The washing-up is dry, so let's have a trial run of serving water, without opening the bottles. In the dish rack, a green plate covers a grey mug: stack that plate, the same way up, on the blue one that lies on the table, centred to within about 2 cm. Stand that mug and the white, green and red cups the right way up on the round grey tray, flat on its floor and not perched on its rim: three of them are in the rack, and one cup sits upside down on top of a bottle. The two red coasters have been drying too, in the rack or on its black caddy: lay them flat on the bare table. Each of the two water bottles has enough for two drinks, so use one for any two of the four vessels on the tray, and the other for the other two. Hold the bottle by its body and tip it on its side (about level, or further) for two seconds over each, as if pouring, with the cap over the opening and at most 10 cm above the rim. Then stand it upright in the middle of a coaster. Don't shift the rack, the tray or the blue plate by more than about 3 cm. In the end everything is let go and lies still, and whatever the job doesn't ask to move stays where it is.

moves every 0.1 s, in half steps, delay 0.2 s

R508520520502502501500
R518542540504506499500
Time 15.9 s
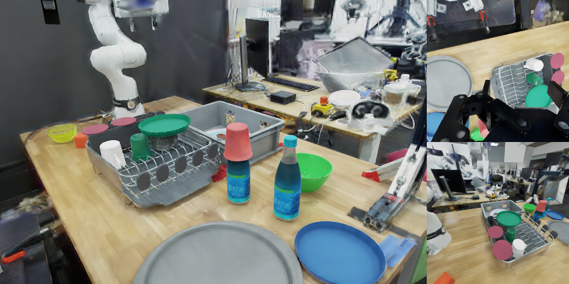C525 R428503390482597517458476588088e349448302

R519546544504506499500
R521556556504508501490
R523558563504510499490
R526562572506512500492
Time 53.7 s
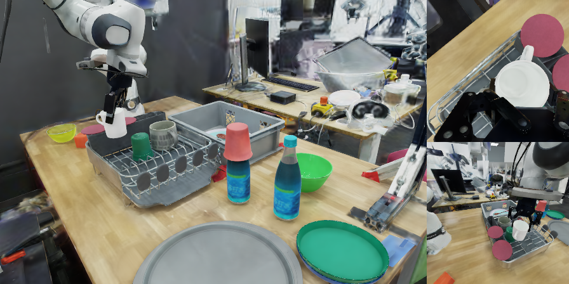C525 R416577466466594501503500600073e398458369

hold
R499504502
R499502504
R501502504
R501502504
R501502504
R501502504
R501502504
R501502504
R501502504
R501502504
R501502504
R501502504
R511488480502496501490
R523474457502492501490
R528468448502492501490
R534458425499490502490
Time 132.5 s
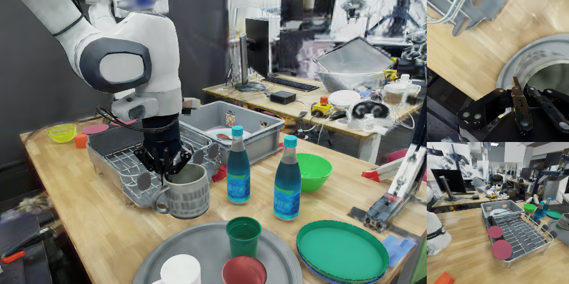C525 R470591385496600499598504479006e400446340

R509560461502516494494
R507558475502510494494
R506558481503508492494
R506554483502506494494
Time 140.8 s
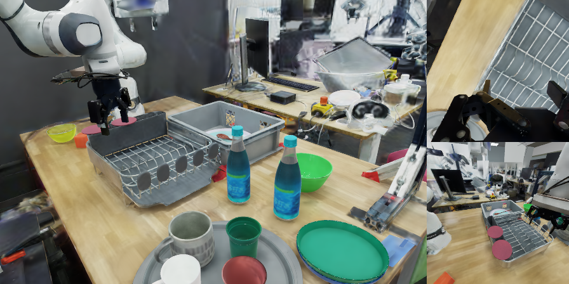C525 R426578445499600503532498595087e391447351

R467518573492458497500
R475518561492464497500
R470518568492462497500
R467518573492458497500
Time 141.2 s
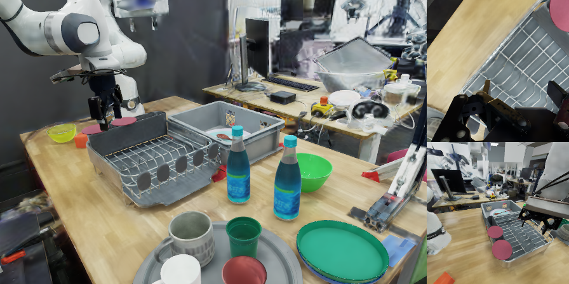C525 R419578455499600503510497599087e392449357

R474518563492466497500
R470518570492464497500
R466520575492460497500
R474520565492466497500
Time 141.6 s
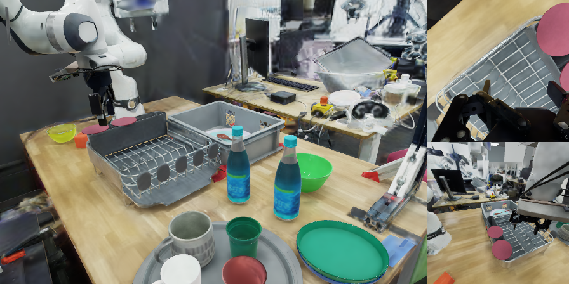C525 R414578463499600503494497600087e393452361

R472520569495464496500e505540561
R474520565495464496500e503542560
R476520564493464496500
R488520547493476496500
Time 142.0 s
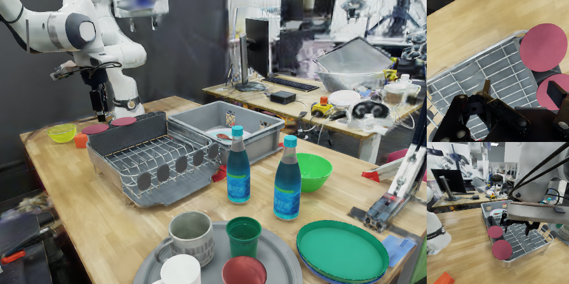C525 R408578472498600503476496597087e394455366

R494522542494480494500
R498522535494482494500
R497522533492482493500
R496520530492484493500
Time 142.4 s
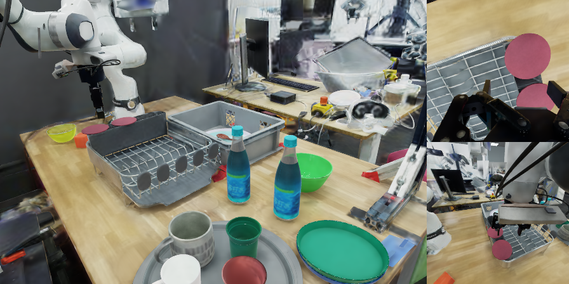C525 R403578478497600503463496593087e394458371

R497520528493486496500
R497520527493486496500
R498520525493488496500
R498522525494488494500
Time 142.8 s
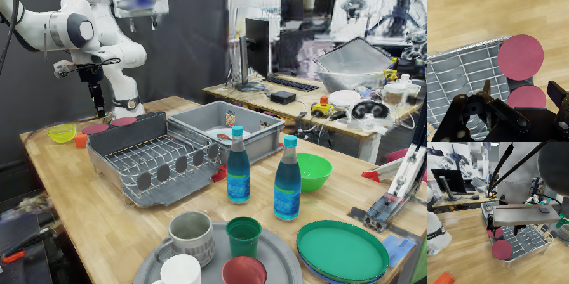C525 R401578482498600503456496590087e394460373

R499522521494490494500
R501522515494492494500
R503520510493496496500
R506520508493498496500
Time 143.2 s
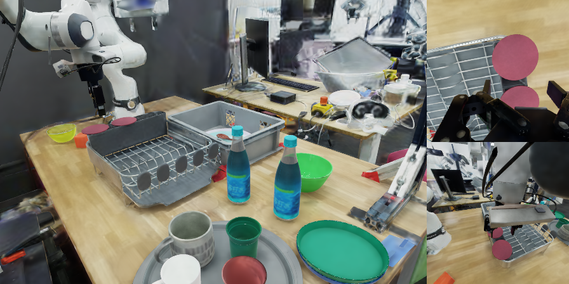C525 R400578485498600503452496587087e394461375

R506518506493498496500
R506520506494498494500
R504518506495498496500
R502514505
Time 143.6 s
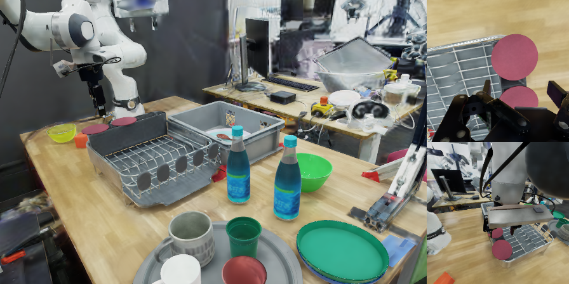C525 R400578485498600502450498587087e394462376

R503506503
R504500501
R504496499
R503496497
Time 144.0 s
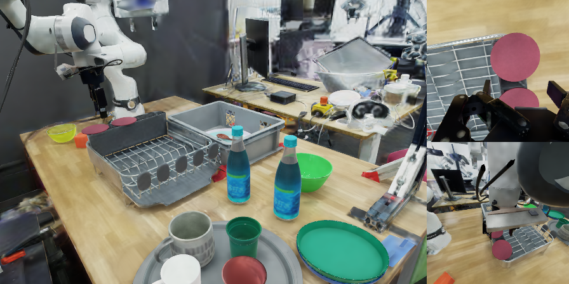C525 R400581486499600500449500586087e395464378

R501498496
R501498496
R499498496
R499498496
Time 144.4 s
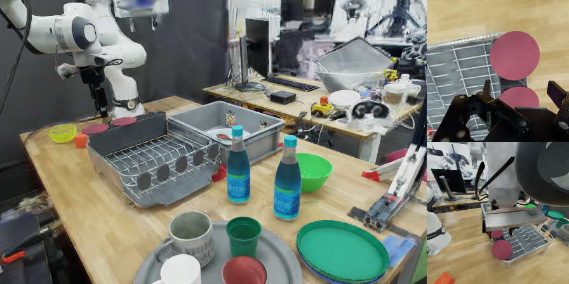C525 R401581486499600500450500586087e395464378

R499498496
R501498496
R501498496
R499498496
R499498496
R499498496
R499498496
R499498496
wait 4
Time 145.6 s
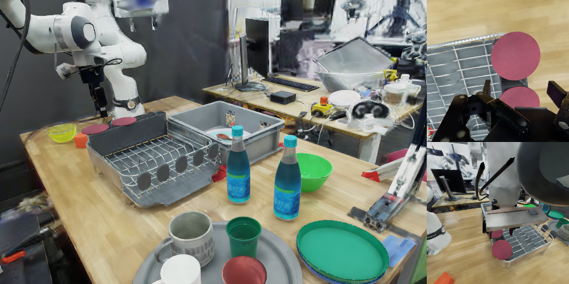C525 R401580486500600500450500586087e394464378

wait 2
R501528503
R501550503
R501560504
R500566513
R500564517
